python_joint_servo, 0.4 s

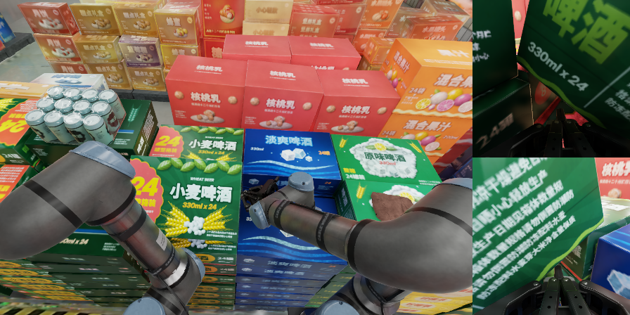R joints -57 -94 -129 -158 249 172, 452 -2 1052, 54 77 -34, 82 -57 0, 0. L joints -29 -111 -112 -104 37 -208, 477 396 1042, 45 -83 -34, -88 -48 0, 1. Camera -88 29 1857, 67 -1 -74, 1 -100 2
right.servo_j([-1.000, -1.647, -2.249, -2.766, 4.348, 3.000])
right.gripper.move(0.000)
left.servo_j([-0.505, -1.934, -1.946, -1.816, 0.654, -3.635])
left.gripper.move(0.001)

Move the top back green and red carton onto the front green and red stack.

right.servo_j([-1.008, -1.643, -2.234, -2.789, 4.342, 2.998])
left.servo_j([-0.508, -1.922, -1.935, -1.835, 0.653, -3.638])
